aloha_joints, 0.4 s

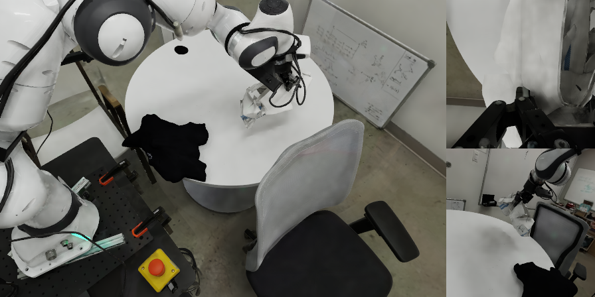R joints 5 43 -9 -93 11 153 -9, 766 -42 222, 30 -2 -95, 2 100 -1, 45. Camera 155 -453 937, 34 41 -85, 76 -65 0
[0.081, 0.750, -0.152, -1.621, 0.189, 2.669, -0.151, 0.54]

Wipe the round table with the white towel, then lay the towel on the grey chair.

[0.084, 0.746, -0.158, -1.628, 0.191, 2.669, -0.153, 0.08]
